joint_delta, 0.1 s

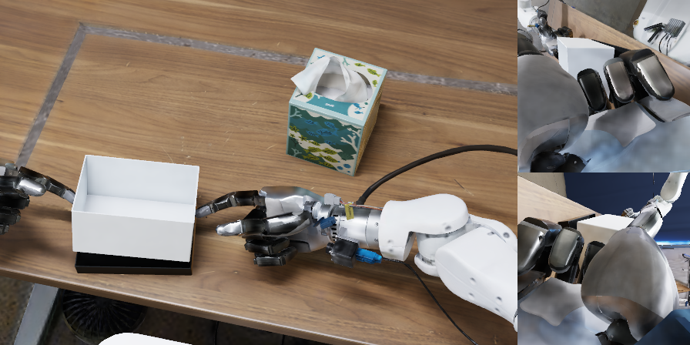R joints -21 -33 -62 -82 48 -11 26, 416 143 98, -58 81 9, -53 -46 71, 95, tips -32 -116 241, -31 -228 239, -3 -143 149, 20 -140 146, 38 -145 136. L joints 62 69 7 -75 -48 20 -65, 395 352 133, -19 -98 0, 42 -9 -90, 95, tips -32 112 242, -35 223 241, -4 148 149, 15 150 144, 34 154 132. Camera -75 -17 1017, 54 11 -84, 20 -98 0

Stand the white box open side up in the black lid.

R501500498482489505493500i500500500 L509485500503503468506500
